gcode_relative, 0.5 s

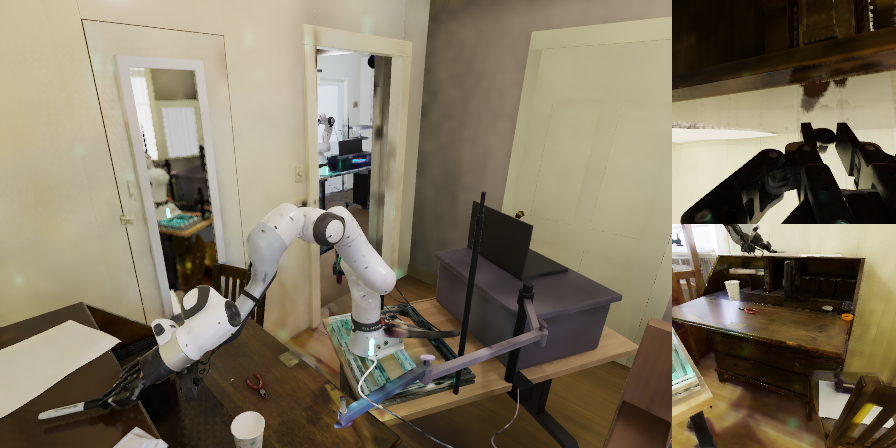R 778 330 282, 87 0 -50, 0 100 0, 22. Camera 467 1097 940, -28 -90 -34, -95 30 0

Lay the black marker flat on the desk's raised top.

G91 G1 X-0.2 Y0.1 Z-15.7 A0.0 B0.0 C0.0 S0.0
